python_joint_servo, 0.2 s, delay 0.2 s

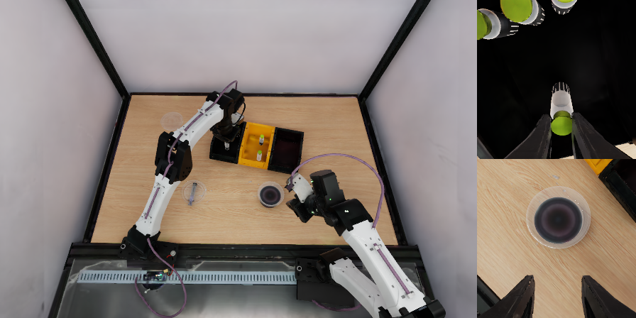R joints 27 50 43 -51 -13 -19, 186 -169 159, 37 43 -83, 76 -65 1, 36. L joints -25 143 135 -78 0 -1, 451 90 76, 7 -3 -100, -42 -91 0, 15. Camera -133 -22 968, 49 5 -87, 11 -99 0
right.servo_j([0.477, 0.870, 0.753, -0.891, -0.220, -0.337])
right.gripper.move(0.036)
left.servo_j([-0.428, 2.492, 2.357, -1.364, 0.003, -0.015])
left.gripper.move(0.015)

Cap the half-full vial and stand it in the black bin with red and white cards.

left.servo_j([-0.430, 2.476, 2.301, -1.314, 0.002, -0.017])
left.gripper.move(0.000)
